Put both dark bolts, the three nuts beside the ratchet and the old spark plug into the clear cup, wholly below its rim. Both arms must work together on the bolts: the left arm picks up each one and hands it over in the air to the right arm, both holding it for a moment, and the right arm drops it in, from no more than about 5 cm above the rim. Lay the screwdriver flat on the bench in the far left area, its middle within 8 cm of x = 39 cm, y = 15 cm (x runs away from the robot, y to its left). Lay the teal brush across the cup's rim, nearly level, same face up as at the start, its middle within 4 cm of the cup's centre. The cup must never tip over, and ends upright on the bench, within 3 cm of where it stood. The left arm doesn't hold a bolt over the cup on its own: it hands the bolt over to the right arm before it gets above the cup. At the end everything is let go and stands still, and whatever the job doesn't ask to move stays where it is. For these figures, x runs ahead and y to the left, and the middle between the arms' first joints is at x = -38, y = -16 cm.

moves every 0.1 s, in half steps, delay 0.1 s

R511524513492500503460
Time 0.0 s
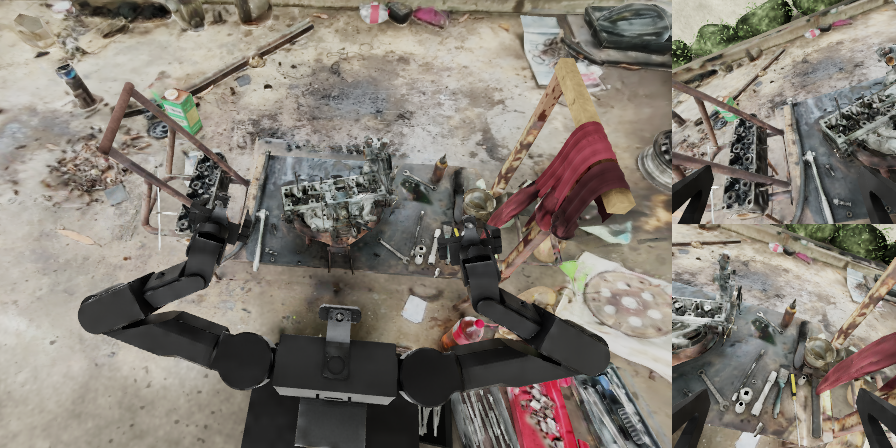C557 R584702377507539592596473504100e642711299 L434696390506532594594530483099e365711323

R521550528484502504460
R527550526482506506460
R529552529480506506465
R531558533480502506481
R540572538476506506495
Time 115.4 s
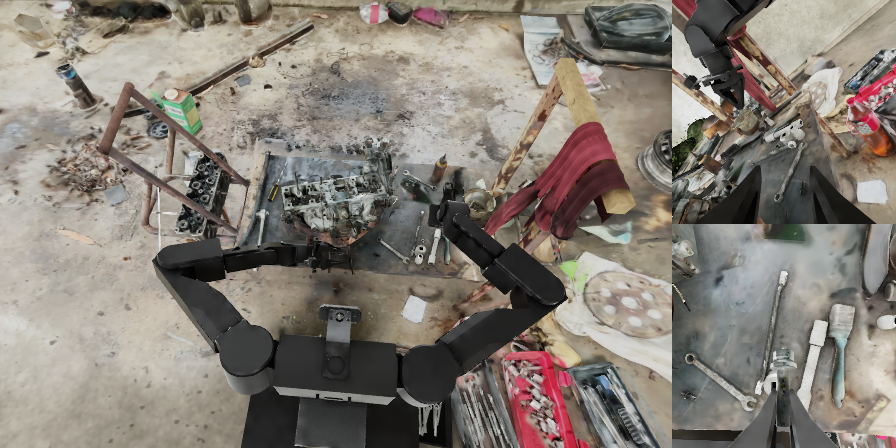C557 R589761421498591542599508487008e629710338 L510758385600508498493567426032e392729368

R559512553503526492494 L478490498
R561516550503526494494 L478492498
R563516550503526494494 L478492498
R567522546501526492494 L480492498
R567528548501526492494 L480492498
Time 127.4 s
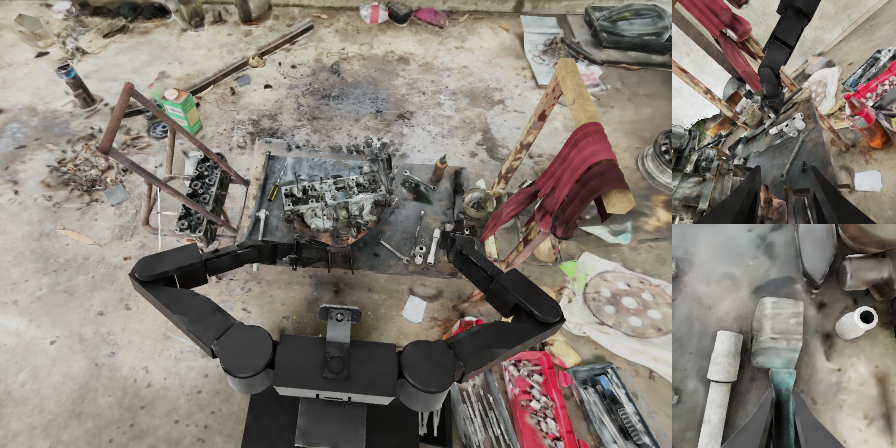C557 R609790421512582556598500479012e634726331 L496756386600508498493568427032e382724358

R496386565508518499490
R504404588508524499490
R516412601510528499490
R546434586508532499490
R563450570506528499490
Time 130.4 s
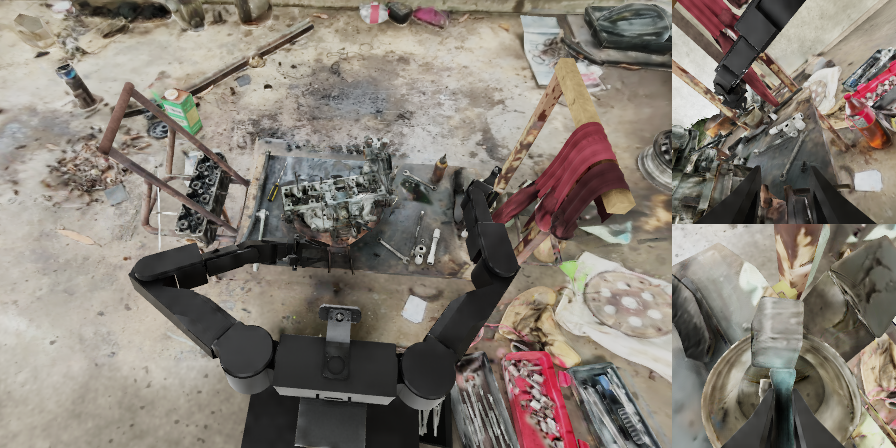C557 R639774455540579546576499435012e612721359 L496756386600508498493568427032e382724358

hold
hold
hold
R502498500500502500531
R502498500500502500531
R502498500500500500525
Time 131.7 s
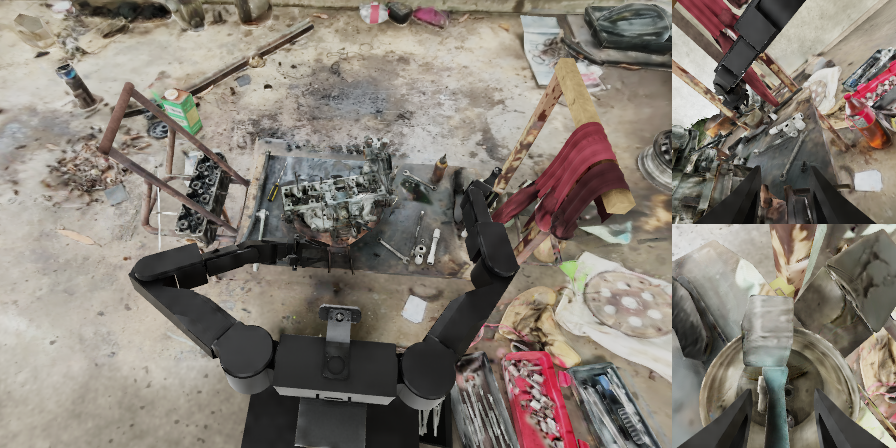C557 R638774454540581544574499433042e612720359 L496756386600508498493568427032e382724358

R451400487500482500500
R452422478498480500500
R446446477496476500500
R454468480494480501500
R469472487498486498500
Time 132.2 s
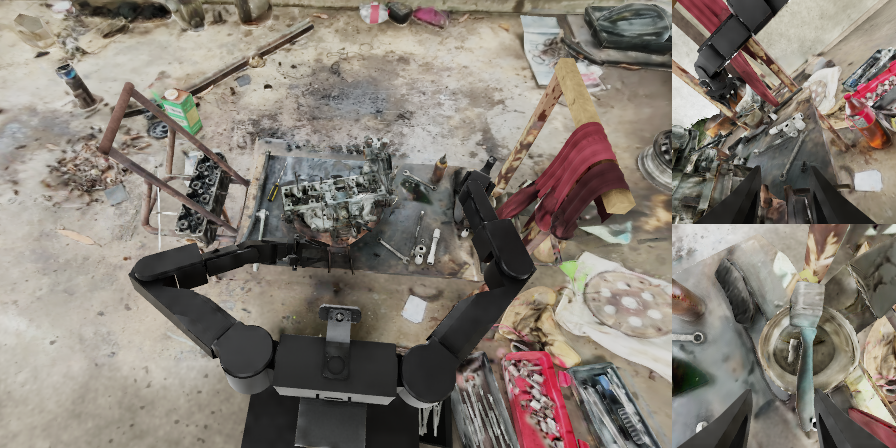C557 R625758450530584545582501443042e617712354 L496756386600508498493568427032e382724358

R483476492500490498500
R491482489498492498500
R495484490500494498500
R493482493500494498500
R491482491500494498500
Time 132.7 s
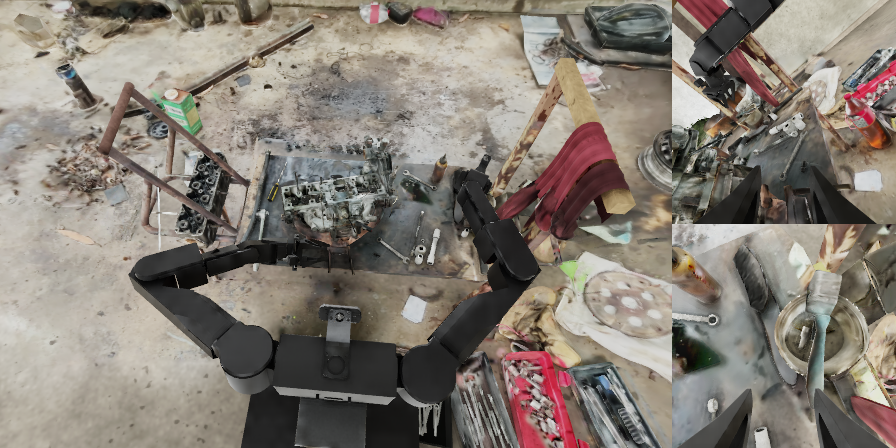C557 R621756449526585545586501449042e618710352 L496756386600508498493568427032e382724358

R491480493500494498500
R493484493500494498500
R501488494
R503490494
R506490495
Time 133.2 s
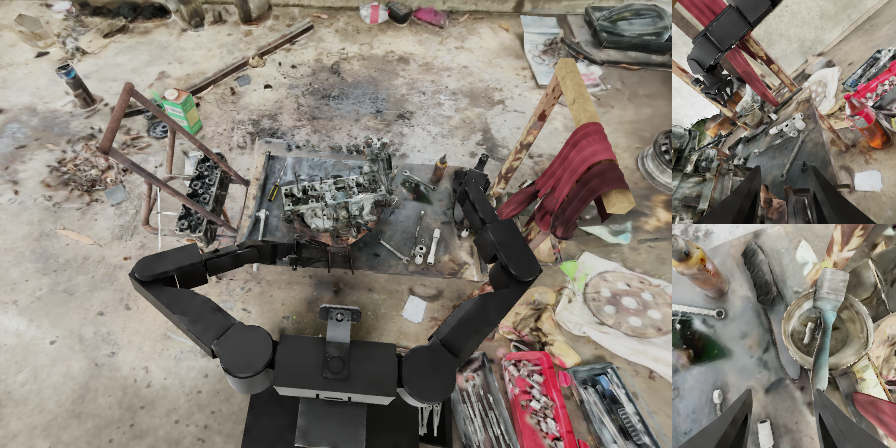C557 R619755448525585546587501451042e618709352 L496756386600508498493568427032e382724358

R504490496
R504490496
R504492496
R502496498
hold
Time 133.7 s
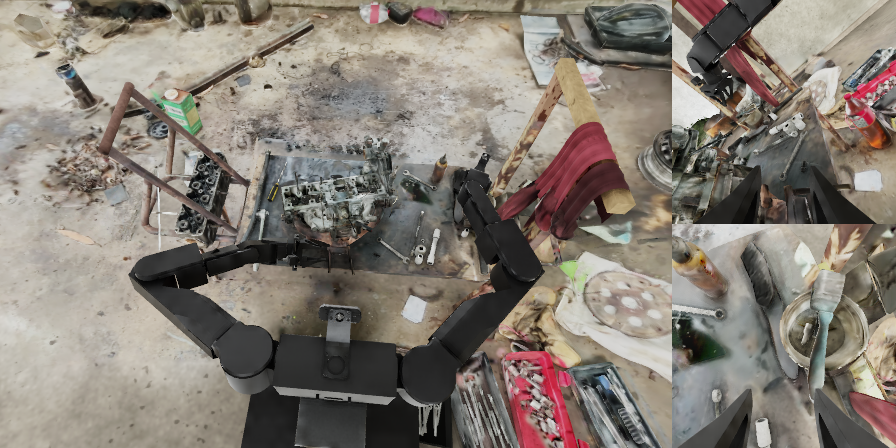C557 R619753447525585546588500452042e619708351 L496756386600508498493568427032e382724358

hold
hold
hold
hold
hold
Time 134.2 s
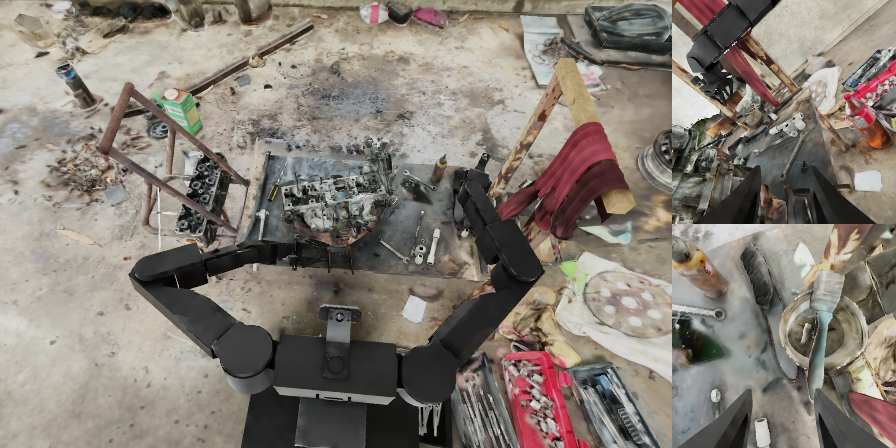C557 R619753447525585546588500452042e619708351 L496756386600508498493568427032e382724358

hold
hold
hold
hold
hold
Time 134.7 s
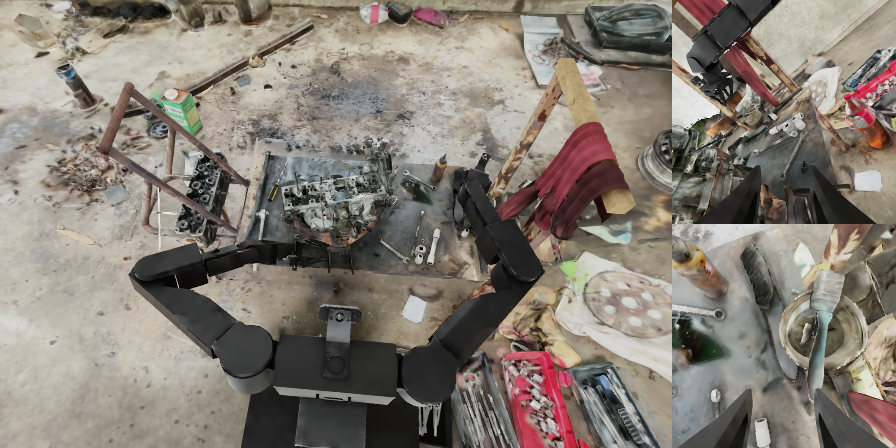C557 R619753447525585546588500452042e619708351 L496756386600508498493568427032e382724358

hold
hold
hold
hold
hold
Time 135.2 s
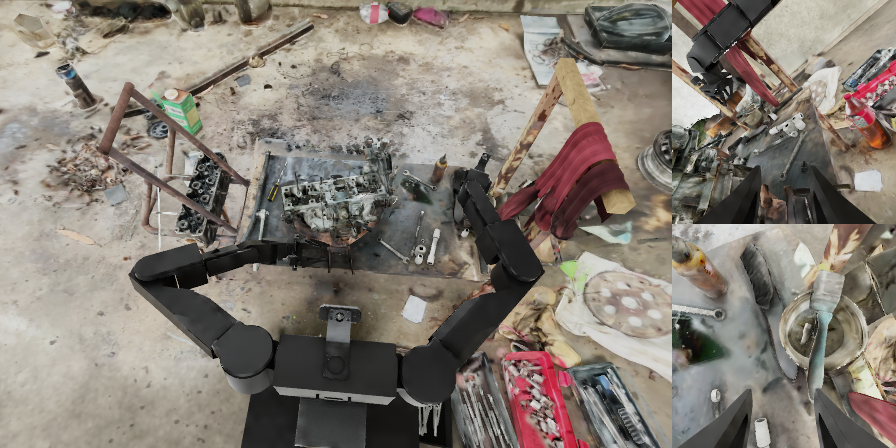C557 R619753447525585546588500452042e619708351 L496756386600508498493568427032e382724358

done
